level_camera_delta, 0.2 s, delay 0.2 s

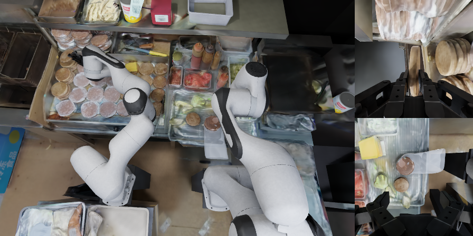R 257 855 354, -1 100 0, -5 0 -100, 85. L -631 1014 753, -90 17 40, 15 99 -8, 17. Camera 1313, 2 94 33, 100 -2 0

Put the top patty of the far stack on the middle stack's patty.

L596476450503510504501
